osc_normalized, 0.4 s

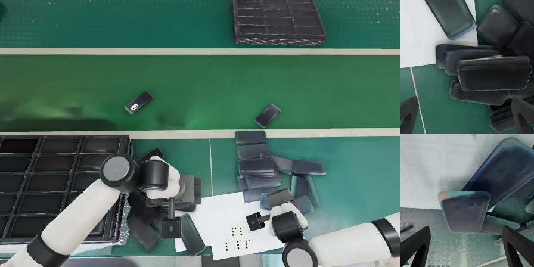R 263 -155 62, 13 -44 -89, 97 26 2, 69. L 302 180 139, -3 0 -100, 1 100 0, 90. Camera 187 128 754, 45 -3 -89, -4 -100 2

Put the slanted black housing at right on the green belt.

[-0.001, 0.001, -0.006, -0.003, 0.008, -0.007, -0.54, 0.000, 0.000, 0.000, 0.000, 0.000, 0.000, -0.99]
